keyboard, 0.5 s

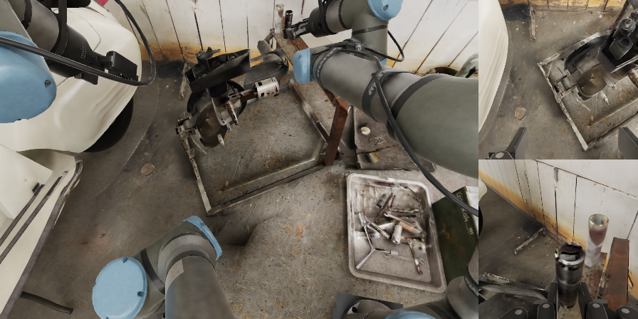R 129 478 735, -54 56 63, 77 1 64, 24. L -279 342 393, 9 89 45, 99 -2 -14, 88. Camera 944, -6 87 49, 100 7 0

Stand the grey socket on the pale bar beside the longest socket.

R> a5 f20 w40 i3 q1 j2 x23
